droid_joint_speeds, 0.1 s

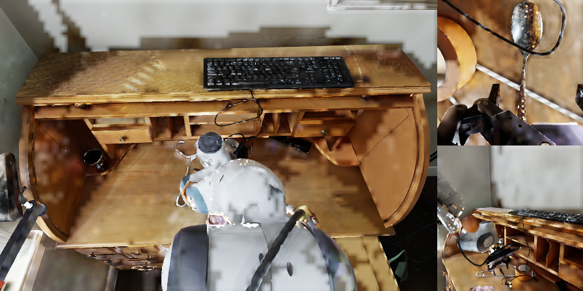R joints -9 37 12 -112 -29 160 -51, 663 36 235, 23 -5 -97, -95 23 -23, 85. Camera 221 21 1082, 57 1 -82, 3 -100 0

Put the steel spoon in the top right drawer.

[0.00, 0.04, 0.00, 0.06, 0.00, -0.01, 0.00, 0.05]
